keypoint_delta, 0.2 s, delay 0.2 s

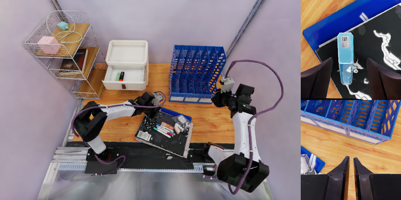R 365 665 402, -20 58 79, 97 1 24, 8. L 8 816 386, 52 78 36, 64 -8 -76, 53. Camera 860, -1 86 51, 100 1 0

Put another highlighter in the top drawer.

R500500500504500501496500499 L502507504474503536525496473
